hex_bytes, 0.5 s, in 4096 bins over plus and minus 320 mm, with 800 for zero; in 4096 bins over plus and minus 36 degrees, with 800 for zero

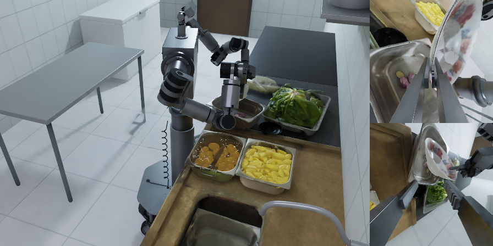R 313 874 1598, 17 74 65, 19 -67 72, 41. L 372 958 1798, -6 65 -76, -84 -45 -32, 3. Base. Camera 1222, 0 56 83, 100 0 0

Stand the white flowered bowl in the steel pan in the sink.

8008008008008008007E580C8457CE865791367FFF800800800
